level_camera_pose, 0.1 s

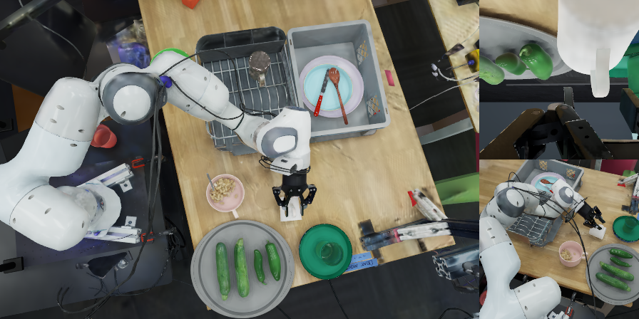R 180 1010 -12, 6 53 -85, 100 1 7, 46. Camera 1114, 0 99 16, 100 0 0
R545753247506553415600501507046

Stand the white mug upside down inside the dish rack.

R545755247506553415600501507046
